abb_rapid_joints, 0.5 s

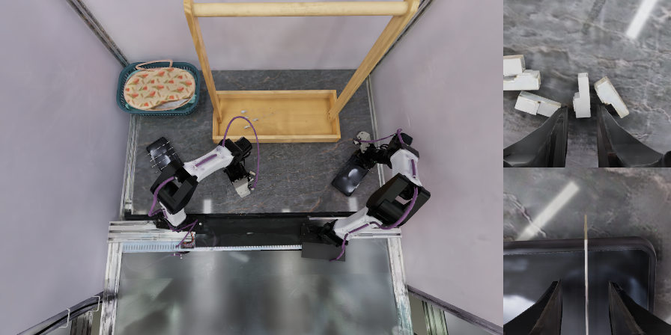R joints -31 114 77 -51 -28 -83, 340 -443 25, 28 40 -87, 80 -60 -2, 28. L joints -38 110 69 -60 27 110, 208 79 17, -42 -26 -87, -56 83 2, 17. Camera 47 10 1004, 21 2 -98, 9 -100 0
T_ROB_R: MoveAbsJ [-31.2,113.7,77.0,-51.4,-28.4,-82.9], vmax, fine, tool0;
T_ROB_R: g_MoveTo 27.8;
T_ROB_L: MoveAbsJ [-38.3,109.5,69.2,-60.1,27.2,110.0], vmax, fine, tool0;
T_ROB_L: g_MoveTo 17.2;

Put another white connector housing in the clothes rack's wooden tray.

T_ROB_R: MoveAbsJ [-31.2,113.7,76.9,-51.3,-28.4,-82.9], vmax, fine, tool0;
T_ROB_R: g_MoveTo 29.1;
T_ROB_L: MoveAbsJ [-39.1,108.5,68.0,-58.8,28.0,108.0], vmax, fine, tool0;
T_ROB_L: g_MoveTo 16.7;
